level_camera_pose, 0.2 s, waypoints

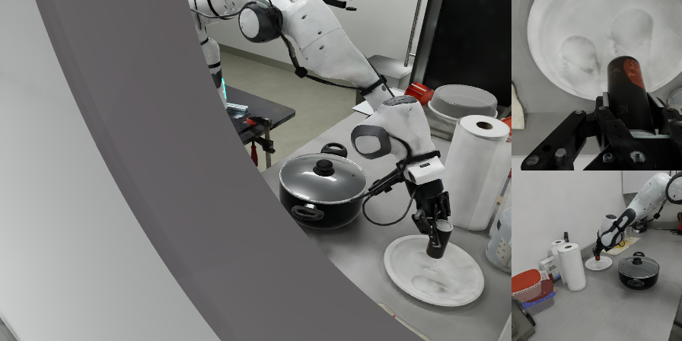R 432 678 731, 34 87 -35, 72 0 70, 41. Camera 781, 0 56 83, 100 0 0
R608670433534587465572500570041

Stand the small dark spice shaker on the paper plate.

R609671431535587464572500570002
